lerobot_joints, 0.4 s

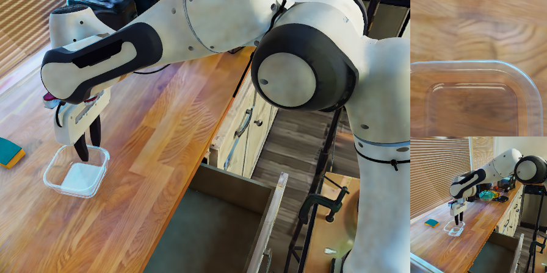R joints -23 27 15 -97 7 121 25, 653 -72 236, -3 24 -97, 13 -96 -24, 53. Camera 207 363 928, 22 -62 -75, -94 -34 0
{"j1.pos": -23.0, "j2.pos": 27.3, "j3.pos": 14.7, "j4.pos": -96.5, "j5.pos": 6.7, "j6.pos": 120.8, "j7.pos": 24.7, "grip.pos": 62}

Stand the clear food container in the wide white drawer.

{"j1.pos": -22.8, "j2.pos": 27.8, "j3.pos": 14.5, "j4.pos": -95.7, "j5.pos": 6.8, "j6.pos": 120.6, "j7.pos": 24.5, "grip.pos": 62}
